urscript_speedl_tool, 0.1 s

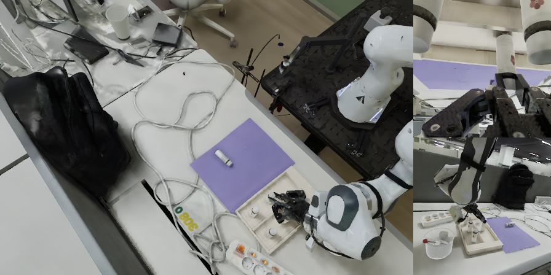R 238 961 242, -46 71 53, -74 2 -67, 20. Camera 1041, 1 90 44, 100 -1 0

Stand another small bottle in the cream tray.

speedl(in_tool([0.002, -0.002, -0.003, 0.00, 0.00, 0.00]), a=5)
rq_move(254)
